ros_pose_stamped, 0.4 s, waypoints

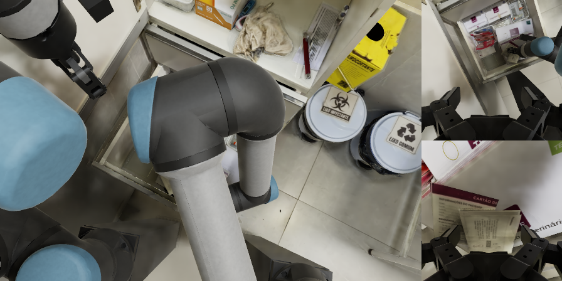R 252 116 -264, 0 25 -97, -80 -59 -15, 85. L 335 238 320, 3 1 -100, -65 -76 -2, 85. Camera 151 2 758, 23 4 -97, 17 -99 0
right_pose: {position: {x: 0.2522, y: 0.1156, z: -0.2643}, orientation: {x: -0.889, y: 0.440, z: 0.057, w: 0.112}}
right_gripper: {position: 0.0849}
left_pose: {position: {x: 0.3346, y: 0.2380, z: 0.3199}, orientation: {x: -0.937, y: 0.349, z: -0.010, w: 0.010}}
left_gripper: {position: 0.0849}

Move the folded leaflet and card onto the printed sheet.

right_pose: {position: {x: 0.2522, y: 0.1156, z: -0.2638}, orientation: {x: -0.889, y: 0.440, z: 0.057, w: 0.112}}
right_gripper: {position: 0.0825}
left_pose: {position: {x: 0.3345, y: 0.2380, z: 0.3198}, orientation: {x: -0.937, y: 0.349, z: -0.010, w: 0.010}}
